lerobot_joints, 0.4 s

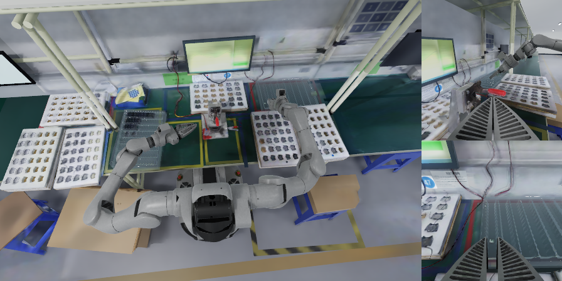R joints -58 -60 -16 -90 72 -53 -14, 704 -450 132, 75 -1 -67, -1 -100 0, 16. L joints 105 62 -9 -124 -55 11 -39, 459 61 270, 42 -89 -17, -91 -42 -1, 0. Camera -167 9 1290, 46 -3 -89, -8 -100 -1
{"right_j1.pos": -58.4, "right_j2.pos": -59.8, "right_j3.pos": -15.8, "right_j4.pos": -90.0, "right_j5.pos": 71.7, "right_j6.pos": -53.0, "right_j7.pos": -13.7, "right_grip.pos": 14, "left_j1.pos": 104.9, "left_j2.pos": 62.3, "left_j3.pos": -9.1, "left_j4.pos": -124.5, "left_j5.pos": -54.6, "left_j6.pos": 11.1, "left_j7.pos": -39.5, "left_grip.pos": 0}

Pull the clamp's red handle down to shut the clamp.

{"right_j1.pos": -58.3, "right_j2.pos": -60.3, "right_j3.pos": -16.2, "right_j4.pos": -89.8, "right_j5.pos": 71.4, "right_j6.pos": -52.8, "right_j7.pos": -12.6, "right_grip.pos": 41, "left_j1.pos": 104.9, "left_j2.pos": 62.3, "left_j3.pos": -9.1, "left_j4.pos": -124.5, "left_j5.pos": -54.6, "left_j6.pos": 11.1, "left_j7.pos": -39.5, "left_grip.pos": 42}
